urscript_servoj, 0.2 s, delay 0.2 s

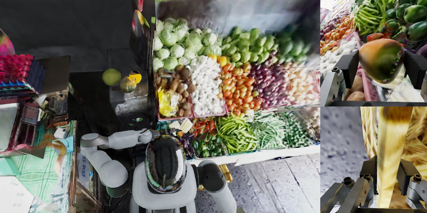R joints -103 63 29 63 -80 -2 -7, 15 -514 239, 30 -25 -92, 94 23 24, 24. L joints 5 -52 69 -106 9 -4 5, 353 -160 669, 15 -91 -39, -55 25 -79, 58. Camera -94 26 1868, 50 -3 -86, -6 -100 1
servoj([-1.7963, 1.0928, 0.5042, 1.1007, -1.4015, -0.0312, -0.1149]) # right
rq_move(194) # right
servoj([0.0954, -0.9014, 1.2022, -1.8542, 0.1540, -0.0741, 0.0863]) # left
rq_move(106) # left

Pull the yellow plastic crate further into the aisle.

servoj([-1.7972, 1.0923, 0.5042, 1.0997, -1.4011, -0.0304, -0.1125]) # right
rq_move(216) # right
rq_move(132) # left
